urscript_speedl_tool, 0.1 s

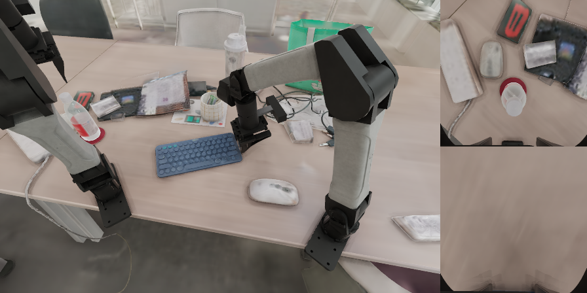R 67 526 445, 22 97 8, 25 2 -97, 53. L -440 304 471, -18 94 29, 84 0 54, 55. Camera 542, 0 77 64, 100 0 0

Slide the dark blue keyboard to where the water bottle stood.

speedl(in_tool([0.016, 0.001, -0.029, 0.00, 0.00, 0.00]), a=5) # right
rq_move(68) # right
speedl(in_tool([-0.001, 0.003, 0.013, 0.00, 0.00, 0.00]), a=5) # left
rq_move(64) # left
